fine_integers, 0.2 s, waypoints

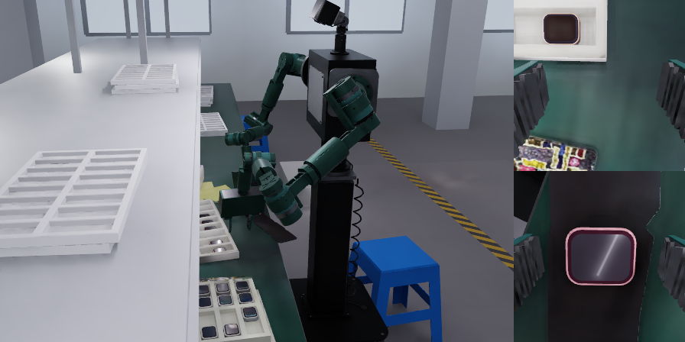R 239 -179 43, -12 24 -96, 91 42 0, 70. L 333 213 142, 7 -34 -94, -98 -19 0, 63. Camera 435 1775 920, -10 -93 -34, -99 10 0
23893,-17880,4267,-15654,-24436,-2107,7044,33281,21329,14172,22272,-18464,4008,6269

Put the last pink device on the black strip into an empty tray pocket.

23889,-17864,2985,-15643,-24385,-2115,7004,33275,21325,14167,22270,-18465,4008,6286
